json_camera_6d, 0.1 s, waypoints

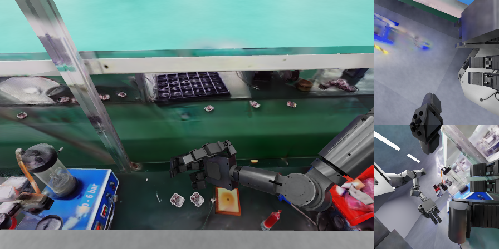R -14 119 511, -90 -5 -43, 40 -50 -77, 73, tips -59 -51 145, -79 -134 144, -56 -154 142, -6 -90 64. L -406 498 420, -30 93 19, 43 -5 90, 70, tips -58 72 136, -71 149 129, -49 175 130, -11 105 32. Base. Camera 755, 0 -66 -75
{"right": {"position": [-0.014, 0.119, 0.511], "rotation": [0.176, 0.866, -0.468, 0.396, -0.498, -0.772], "gripper": 0.073, "thumb": [-0.059, -0.051, 0.145], "index": [-0.079, -0.134, 0.144], "middle": [-0.056, -0.154, 0.142], "ring": [-0.006, -0.090, 0.064]}, "left": {"position": [-0.406, 0.498, 0.420], "rotation": [-0.850, -0.352, 0.391, 0.434, -0.049, 0.899], "gripper": 0.070, "thumb": [-0.058, 0.072, 0.136], "index": [-0.071, 0.149, 0.129], "middle": [-0.049, 0.175, 0.130], "ring": [-0.011, 0.105, 0.032]}, "base": [0.000, 0.000, 0.000]}

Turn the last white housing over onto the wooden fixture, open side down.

{"right": {"position": [-0.014, 0.119, 0.510], "rotation": [0.183, 0.870, -0.459, 0.395, -0.492, -0.776], "gripper": 0.076, "thumb": [-0.059, -0.052, 0.145], "index": [-0.079, -0.134, 0.144], "middle": [-0.056, -0.154, 0.142], "ring": [-0.006, -0.090, 0.064]}, "left": {"position": [-0.566, 0.495, 0.357], "rotation": [-0.961, -0.272, -0.047, -0.085, 0.129, 0.988], "gripper": 0.072, "thumb": [-0.058, 0.073, 0.136], "index": [-0.070, 0.148, 0.128], "middle": [-0.048, 0.174, 0.130], "ring": [-0.011, 0.105, 0.032]}, "base": [0.000, 0.000, -0.001]}
